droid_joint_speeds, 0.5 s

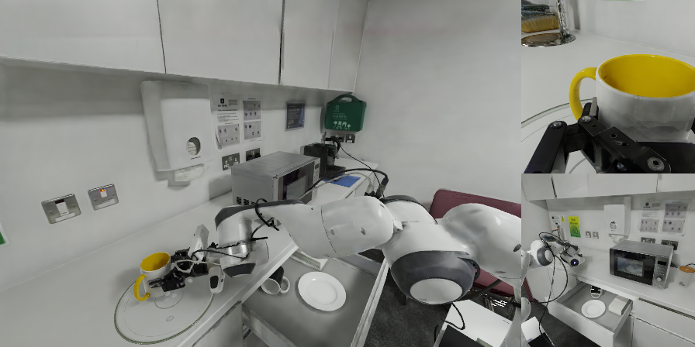R joints 46 61 -15 -59 140 149 47, 734 602 66, 54 83 -17, 84 -55 -1, 81. Camera 144 662 548, 74 -59 -32, -62 -78 0

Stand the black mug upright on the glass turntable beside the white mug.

[0.01, -0.13, 0.00, -0.20, 0.01, -0.05, -0.05, 0.00]
